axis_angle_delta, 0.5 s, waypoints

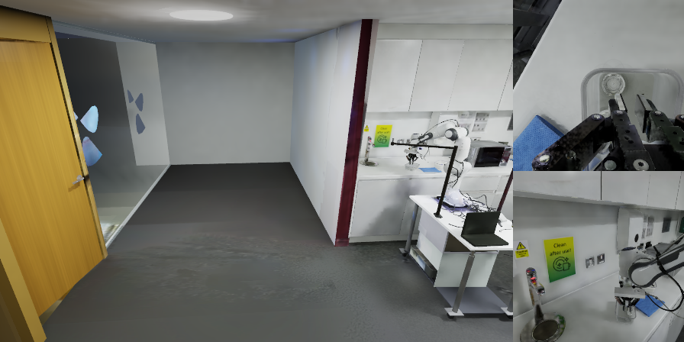R 486 159 80, -4 -4 -100, 78 63 -5, 18. Camera -2469 1889 1141, 93 0 -36, 0 -100 0

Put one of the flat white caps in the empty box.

position: 0.0 0.1 -6.8; rotation: 0.07 0.04 1.00 3.9; gripper: 1.8
